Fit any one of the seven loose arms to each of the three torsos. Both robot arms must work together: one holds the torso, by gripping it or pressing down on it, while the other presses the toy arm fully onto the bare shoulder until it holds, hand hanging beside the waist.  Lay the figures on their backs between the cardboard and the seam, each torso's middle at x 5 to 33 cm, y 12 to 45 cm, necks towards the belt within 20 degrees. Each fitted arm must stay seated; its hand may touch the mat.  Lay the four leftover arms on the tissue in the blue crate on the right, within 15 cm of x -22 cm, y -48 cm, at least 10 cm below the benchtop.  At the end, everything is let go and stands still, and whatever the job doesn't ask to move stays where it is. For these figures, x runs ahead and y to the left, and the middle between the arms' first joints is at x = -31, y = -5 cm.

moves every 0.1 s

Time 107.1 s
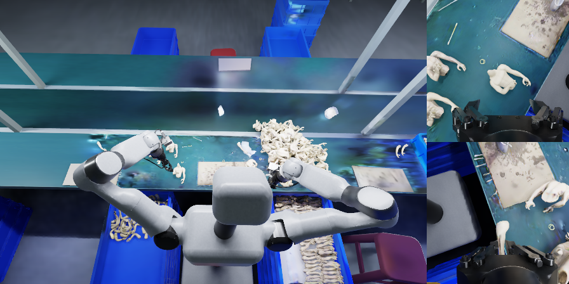C558 R576810370476597508531500595013e638684305 L439797398517598506552496415087e408663328

R535529454501495507490e494484464
R540531455501496506490
R539533455500496506490
R541533456501496505490
R542533457501495505490
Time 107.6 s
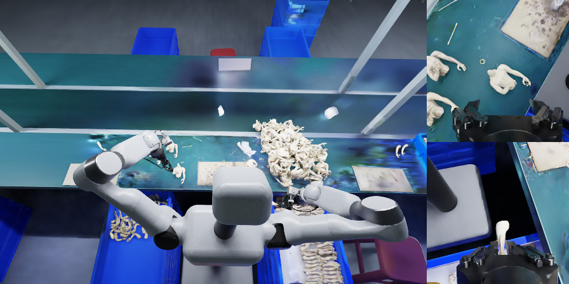C558 R592824350465593508522500598013e635679295 L439797398517598506552496415087e408663328

R542533456500495505490
R539536460500496505490
R536538463500497504490
R527544474500498503490
R520548482500498502490
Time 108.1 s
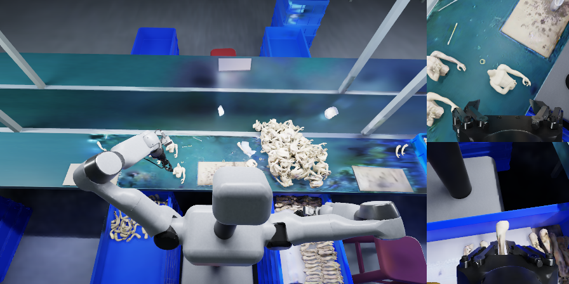C558 R608845331455589506513500599013e641692297 L439797398517598506552496415087e408663328

R510552492
R507555497
R503548501
R504540502
R505526502
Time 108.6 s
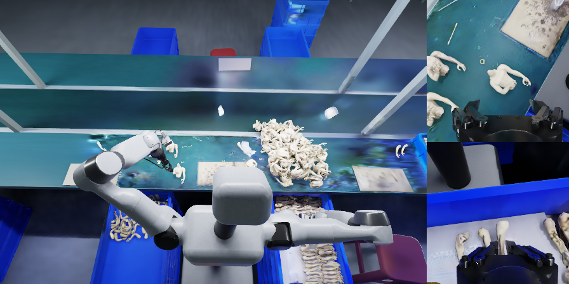C558 R610868329454589506513500599013e648714297 L439797398517598506552496415087e408663328

R503516500
R503507501
R501503500
hold
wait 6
R500500500500500500515
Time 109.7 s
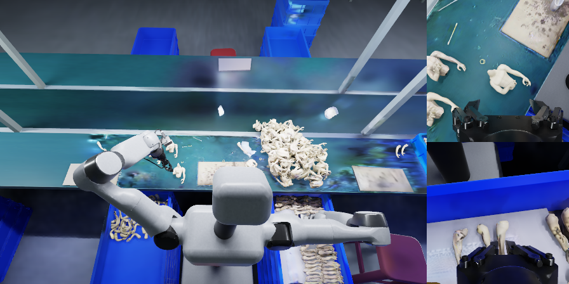C558 R610870329455589506513500599013e649718296 L439797398517598506552496415087e408663328

R500500500500500500515
R500500500500500500513
hold
hold
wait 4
R500494500
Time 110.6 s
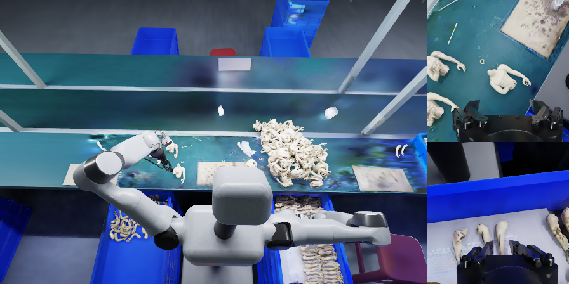C558 R610870329455589506513500599027e648716297 L439797398517598506552496415087e408663328

R500489500
R500474500
R498462500
R496452503
R490448505
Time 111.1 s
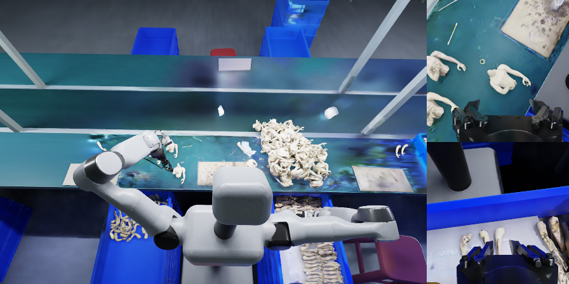C558 R611854330456589506513500599027e645701298 L439797398517598506552496415087e408663328

R481449515500501501507
R474453524500502501507e483459506
R466458534501502501505e485469505
R463462536500502500500
R459463539501502501500
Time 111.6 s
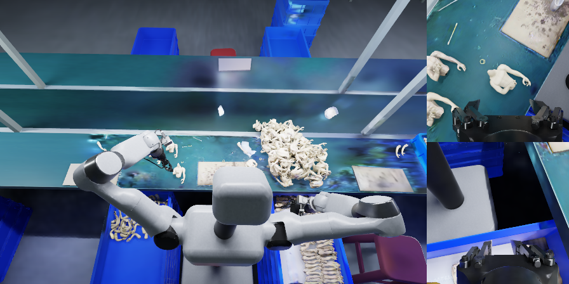C558 R598832345456590508518500598033e638684299 L439797398517598506552496415087e408663328

R460462541501502501500
R461462541
R461461542501501500500
R461462542501502500500
R460462541501502501500
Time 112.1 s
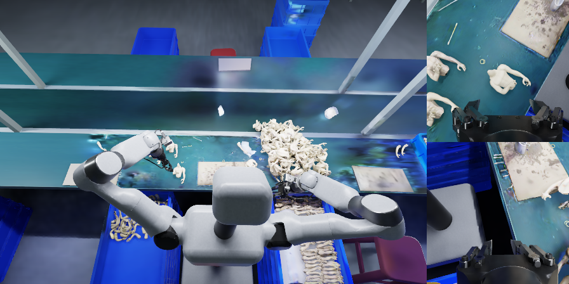C558 R580814366457590510523501597033e638684299 L439797398517598506552496415087e408663328

R463469543501505501500e506513513
R467475547501508500500e508518521
R473486553500514500500
R476494559500518500500
R479502561500520500500
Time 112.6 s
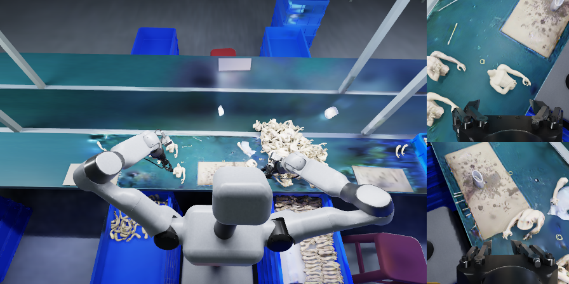C558 R565805393460590520545501589033e639692313 L439797398517598506552496415087e408663328

R480504562500521499500
R481505561499521499500e468482561
R481505561499521499500e461481560
R483505562500521498500
R482505562500521499500
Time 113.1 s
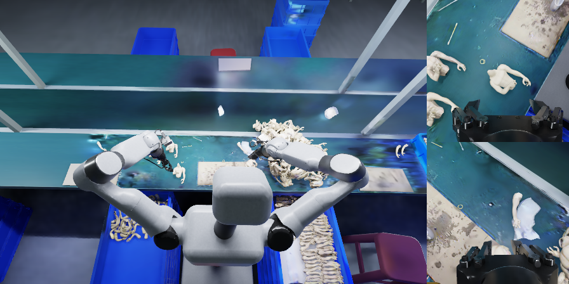C558 R556807424472590532576501565033e625687341 L439797398517598506552496415087e408663328

R484504554500518499500
R488503546500516499500e460492536
R493502531500511499500e466489524
R498500521501506498500
R502502509500503499500
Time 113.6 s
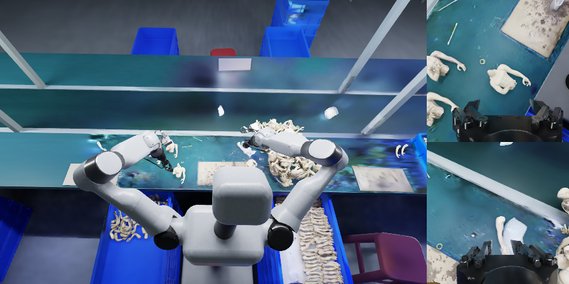C558 R551808440480591537588500548033e610685355 L439797398517598506552496415087e408663328

R500501503
hold
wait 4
R498504504
R496507507500501500500
R490517515499503500500
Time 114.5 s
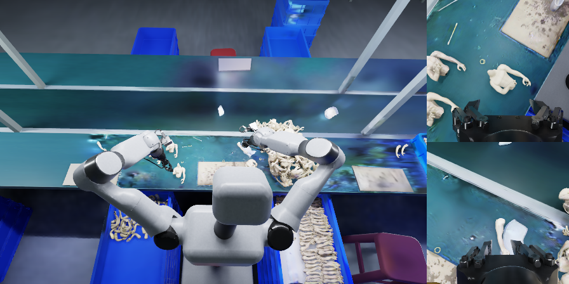C558 R550811443480591536589501546033e608687358 L439797398517598506552496415087e408663328

R487524522499503499500e469510526
R488529522e469513526
R494531519
R499529513
R498524510
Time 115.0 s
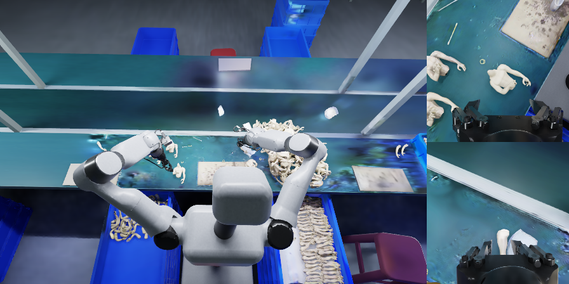C558 R545824451482592536589501545033e597694369 L439797398517598506552496415087e408663328

R499515508
R498510505
R499504503500501500466
R499501502500501500466e495498501
R501499501501500500477e496497500
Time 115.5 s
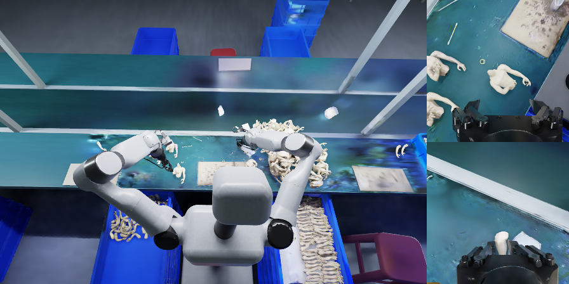C558 R544828453482591536590501544022e595697371 L439797398517598506552496415087e408663328

R502499501501500500479
R502500500500500500479
R501500500500500500479
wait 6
R500495500
R500489500
